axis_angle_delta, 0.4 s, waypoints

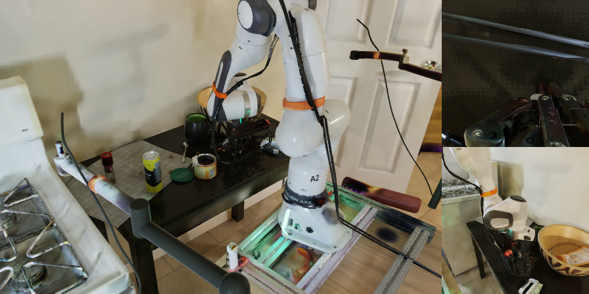R 394 -157 16, -2 0 -100, 24 97 0, 6. Camera -426 849 859, 57 -63 -52, -74 -67 0

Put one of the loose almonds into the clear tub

position: 4.4 9.0 10.6; rotation: 0.18 -0.90 -0.39 0.2; gripper: 0.0
